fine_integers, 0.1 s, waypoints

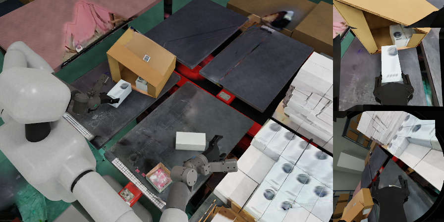R 486 -395 207, 92 -7 -38, -34 -60 -73, 72. L 416 231 69, 76 13 -64, 17 -98 0, 60. Camera -46 -560 1176, 43 38 -82, 67 -75 0
48567,-39466,20670,-20231,10777,-14094,7178,41623,23117,6914,-27679,-2426,-13005,6042

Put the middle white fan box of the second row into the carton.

48566,-39460,20660,-20204,10751,-14095,7240,41627,24466,6802,-27616,-2604,-13072,1998
